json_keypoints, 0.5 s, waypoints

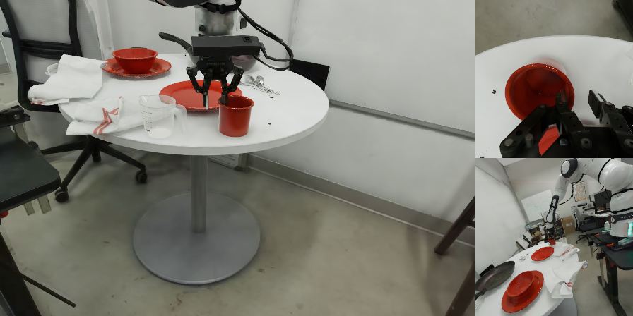R 541 -334 75, 5 -1 -100, -76 64 -4, 36. Camera -1 -801 357, 70 50 -52, 62 -78 7
{"arm": {"points": [535.4, -332.6, 194.7, 562.5, -351.7, 76.0, 519.4, -315.4, 73.7]}}

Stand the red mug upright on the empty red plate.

{"arm": {"points": [542.6, -337.2, 190.6, 554.9, -347.1, 71.2, 539.5, -333.8, 70.3]}}
